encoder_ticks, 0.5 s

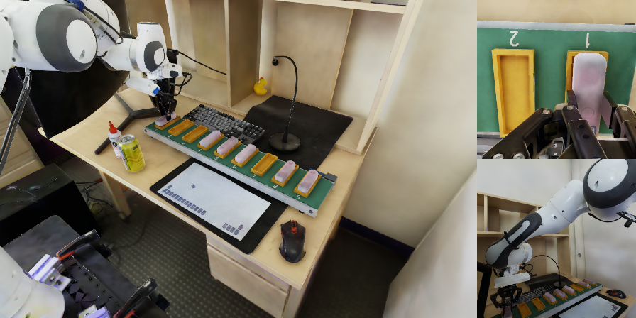R joints 22 53 4 -72 -3 125 25, 676 325 77, -2 2 -100, -1 100 2, 30. Camera 86 -468 632, 62 45 -64, 58 -81 -1
2303,2649,2093,1226,2016,3470,2330,30

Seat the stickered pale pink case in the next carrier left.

2317,2666,2077,1244,2015,3471,2341,0
